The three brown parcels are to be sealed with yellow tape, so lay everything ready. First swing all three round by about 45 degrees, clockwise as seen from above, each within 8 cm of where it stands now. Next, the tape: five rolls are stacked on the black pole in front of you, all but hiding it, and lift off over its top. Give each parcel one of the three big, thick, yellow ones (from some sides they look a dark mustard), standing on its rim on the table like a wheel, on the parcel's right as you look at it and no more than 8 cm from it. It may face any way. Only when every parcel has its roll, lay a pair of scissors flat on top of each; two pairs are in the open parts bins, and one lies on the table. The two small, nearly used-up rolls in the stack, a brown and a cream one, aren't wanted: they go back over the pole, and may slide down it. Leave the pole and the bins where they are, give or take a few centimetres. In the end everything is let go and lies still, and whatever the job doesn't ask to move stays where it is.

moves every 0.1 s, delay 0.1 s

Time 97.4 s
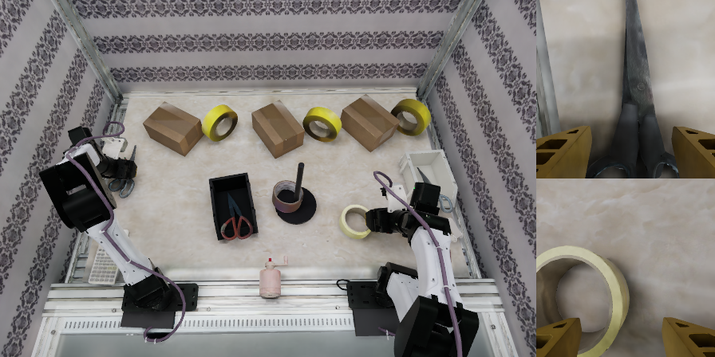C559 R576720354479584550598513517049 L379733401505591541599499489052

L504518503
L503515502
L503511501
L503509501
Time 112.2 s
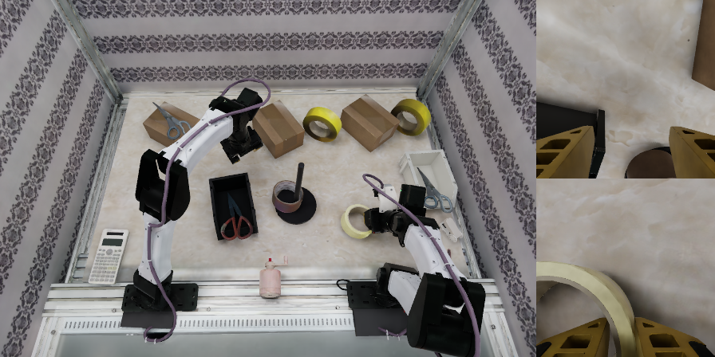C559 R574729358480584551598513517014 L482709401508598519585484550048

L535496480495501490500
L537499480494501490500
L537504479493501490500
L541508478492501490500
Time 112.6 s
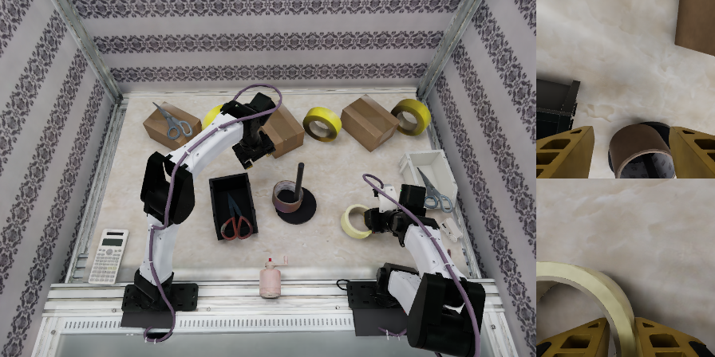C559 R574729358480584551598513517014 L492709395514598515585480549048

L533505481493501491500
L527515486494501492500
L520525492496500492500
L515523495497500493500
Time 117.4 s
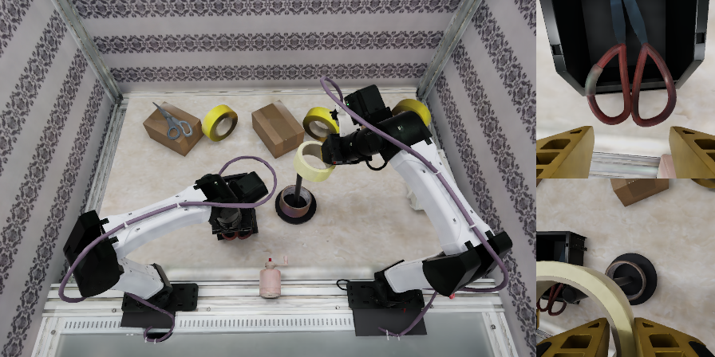C559 R534667372466586538593527524014 L474708343501598518599497512048

R488480508505501505490
R487481507505501505490
R489482507505501505490
R491483506505501504490
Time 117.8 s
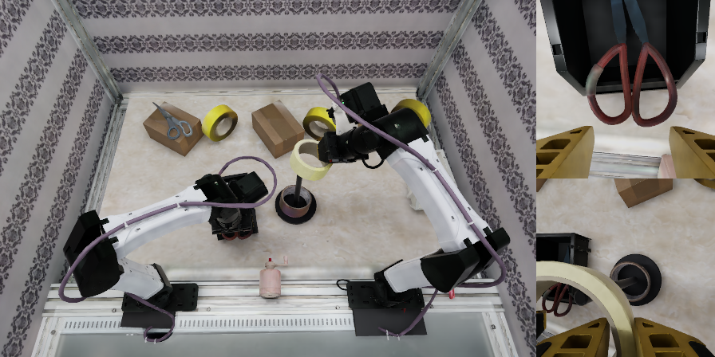C559 R532666372465586538593528523014 L474708343501598518599497512048

R494484507506501504490
R494484507506500504490
R494484507506500504490
R494484507506500504490
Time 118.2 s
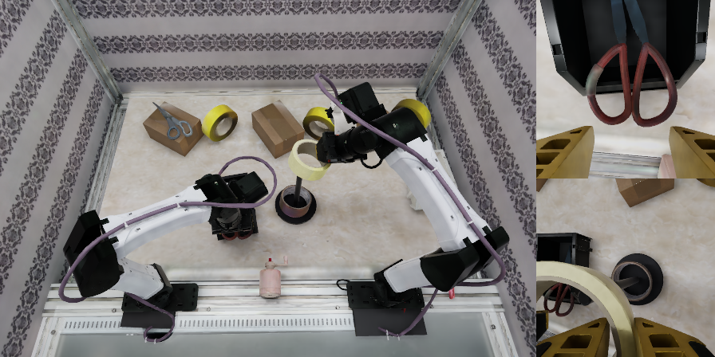C559 R531666372465586538593528523014 L474708343501598518599497512048

R495485507506500504490
R496490506504500503490
R496493506504500502490
R497494505503500502490
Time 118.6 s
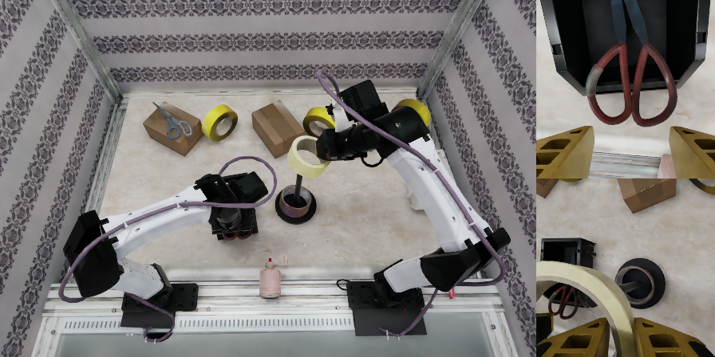C559 R531663373464584540593529523014 L474708343501598518599497512048

R497496504
R498497502
R499499501
hold
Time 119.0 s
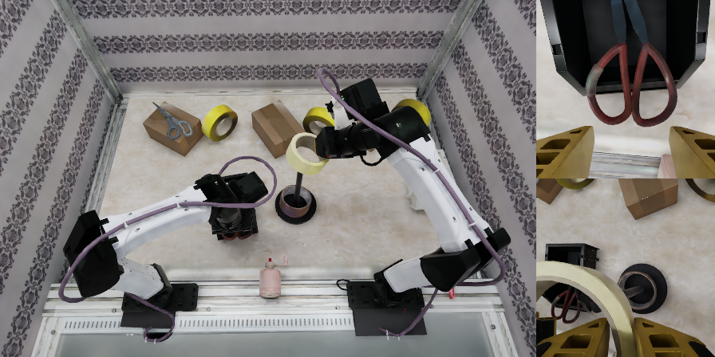C559 R530662374463583542593529524014 L474708343501598518599497512048

hold
hold
hold
R500512500 L501512501496501501483
R499524501 L501523502493501501483
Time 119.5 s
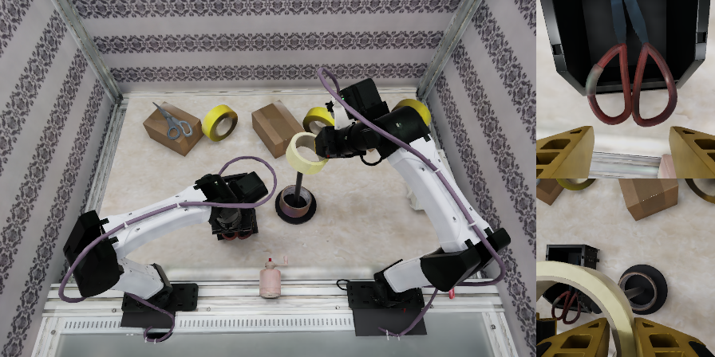C559 R530662374463583542592530524014 L474708343500598518599497512045

R500537500 L502530503492502501491
R501540497 L505533504492502500500
R501537497 L509528505494502498500
R500535499504500502490 L510523505496501497500
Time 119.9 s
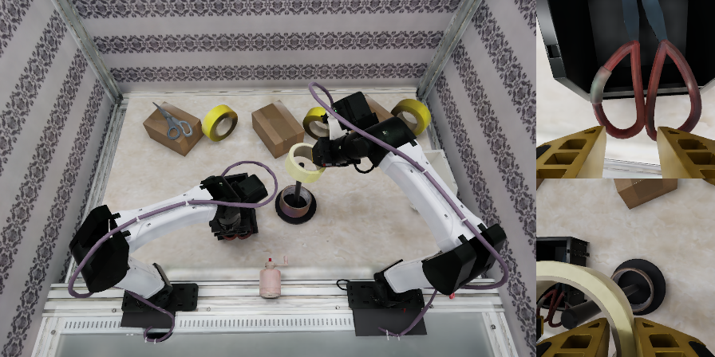C559 R530675374465585539593528523014 L472715342496599513599503511032

R500526500504500502490 L510517505497501496500
R499528501504500502490 L509517504497500496500
R499531502504500503490 L508518504497500497500
R501531499504500502490 L508518503497500497500
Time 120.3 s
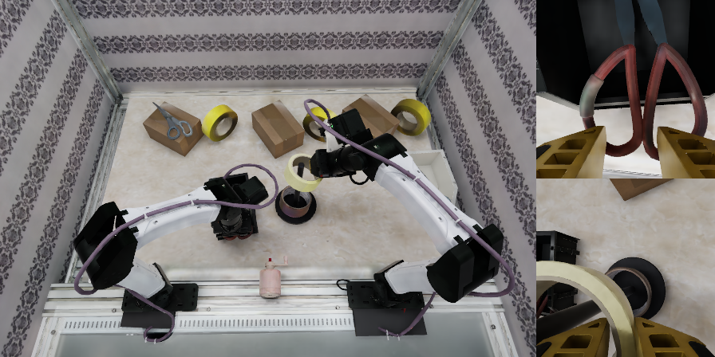C559 R529686374464585539593529523014 L473719343497599512599502510032

R501533499503500502490 L507515503497500497500
R500530501504500502490 L507511503498500497500
R500528501504500502490 L507509503498500497500
R501525502504500502490 L506508503497500498500
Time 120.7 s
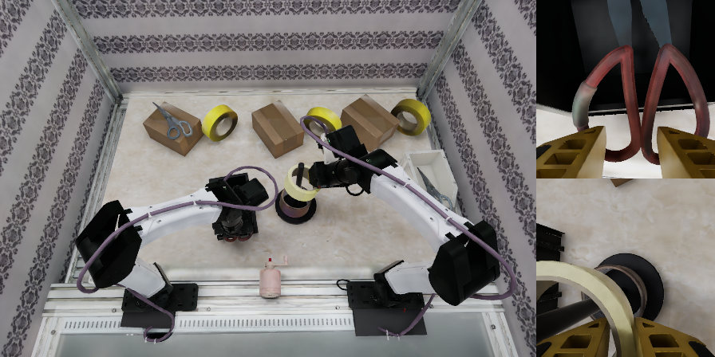C559 R530698374464585539593529523014 L473722343498599512599501510032

R500521502503500502490 L505508502497500498500
R501518502503500502490 L504507502497500499500
R502517501 L504506501
R503517500 L504503500
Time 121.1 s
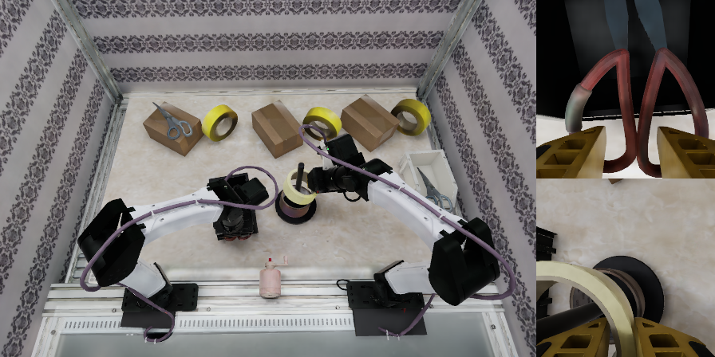C559 R529704375463583542593529524014 L474723344498599511599501510032

R504517500 L503501500
R504516500
R504518499
R504520497
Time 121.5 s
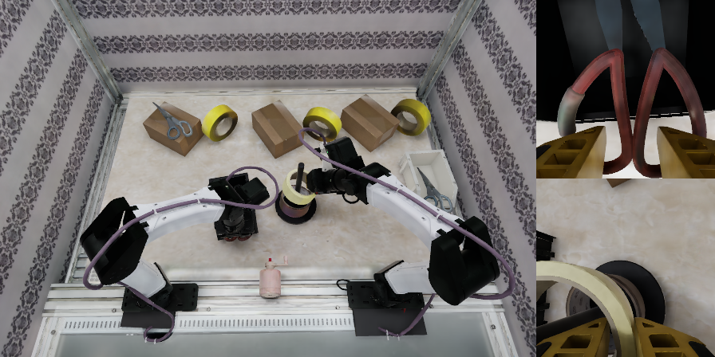C559 R529706376462581544592530525014 L475724344499599510599500510032

R505520496497500498490
R505516496497500498490
R505513496
R505512496
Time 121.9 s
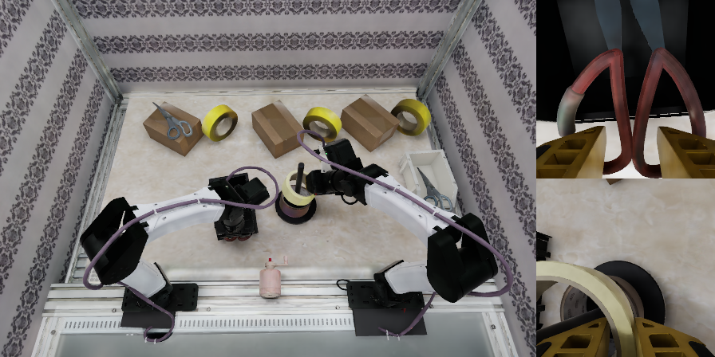C559 R529708376462582544592530525014 L475724344499599510599500510032

R505512495
R506512495
R505511495
R504507497
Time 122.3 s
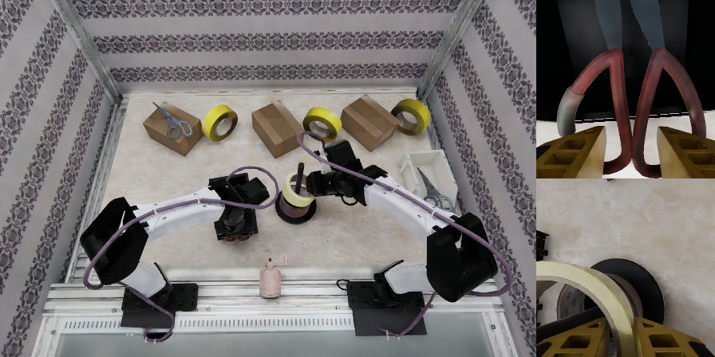C559 R529710376462582543592530525014 L475724344499600510599500510032

R503503499
R502501500
hold
hold
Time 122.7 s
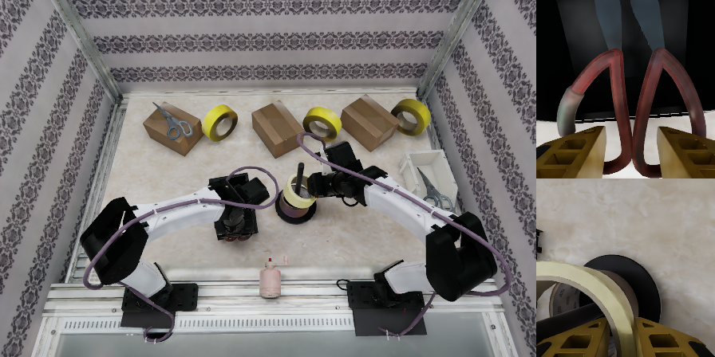C559 R530711375463583542593529524014 L475724344499600510599500510032

hold
R500501499500500500516 L500499501500500500469
R500500499500500501516 L500499501500500500469
R500500500500500501514 L500499501500500500479
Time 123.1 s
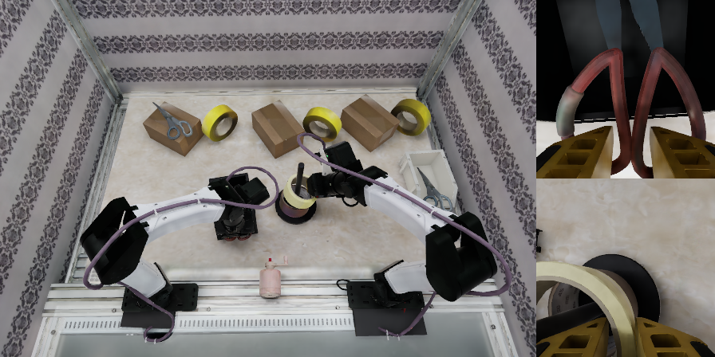C559 R530711375463583542593529524022 L475724344499600510599500510022

L500499501500500500479
L500499501500500500479
R499501498
R499500498
hold
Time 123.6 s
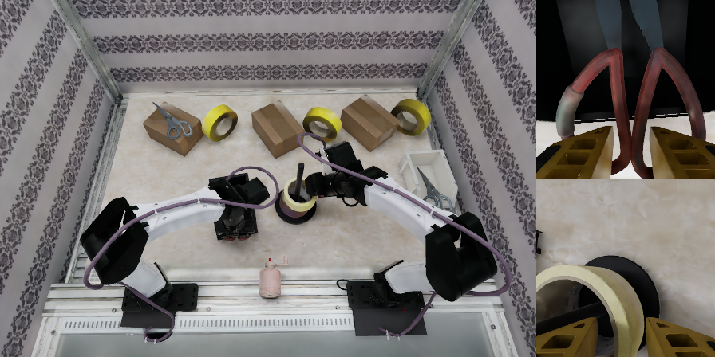C559 R530711375463583542593529524029 L475724344499600510599500510022

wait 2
R501489499
R502478500
R503467501 L500491500
R504456503 L500483500
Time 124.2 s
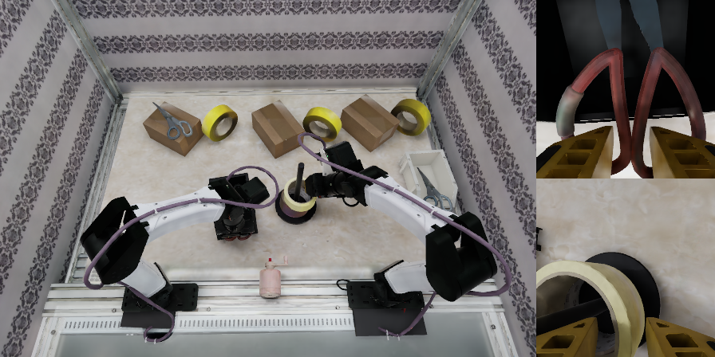C559 R530711375463583541593530524029 L475724344499600509599500510022

R517452506 L500471497
R530455507 L499463494502500500490
R541466505499500498500 L497460492506500501490
R542474500499498497500 L495459491510500502490
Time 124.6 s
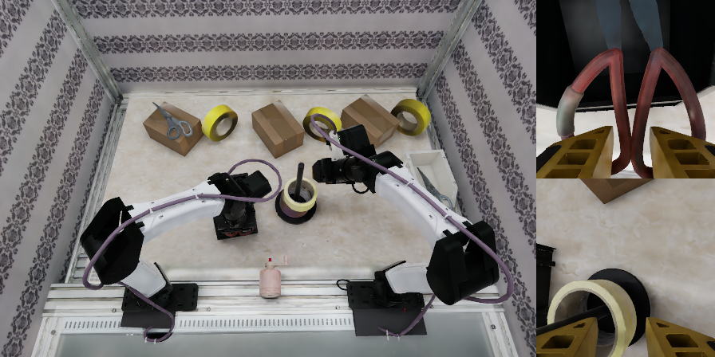C559 R536698380463582544593530521029 L476716345500599510599499510022

R540480496499497497500 L494461491512499503490
R539487490501498497500 L493462493514498504490
R538491487503499497500 L492462496516497504490
R538496483504500497500 L491461497517497504490
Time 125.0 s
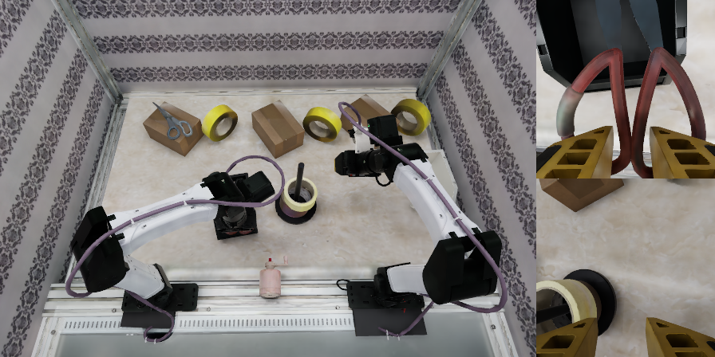C559 R551694382467582546594528518029 L477706342499598519600499508022

R538505479503500496500 L491471499514496502490
R538511478502501495500 L490481501510496502490
R537512479502501495500 L490490502507496502490
R537510481503501495500 L493492501506497501490
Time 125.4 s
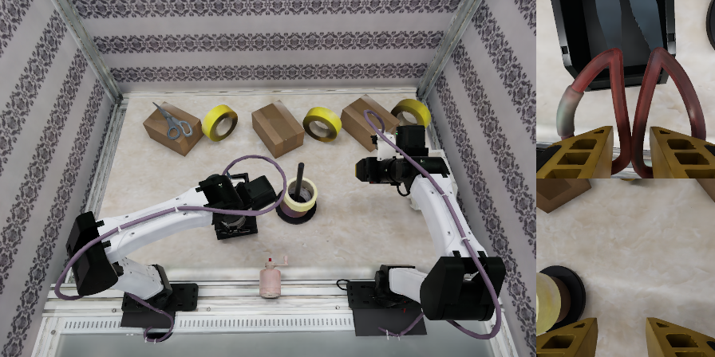C559 R565696377473581551596524514029 L477699341497596527600501508022

R537509483504501495500 L495492501506498500490
R536509484505501495500 L496492501505498499490
R535508485506501495500 L497493501504499499490
R535506487506501494500 L497495501503499500490
